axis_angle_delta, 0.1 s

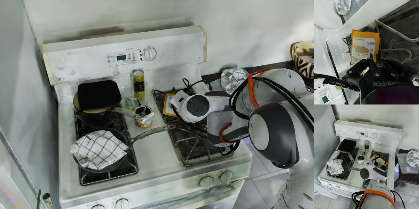R 623 -43 219, 60 -22 -77, -73 25 -64, 19. Camera -103 363 1039, 69 -25 -68, -33 -94 1

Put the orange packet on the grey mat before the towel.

position: -0.9 0.2 0.3; rotation: 0.33 -0.26 -0.91 1.1; gripper: 0.0
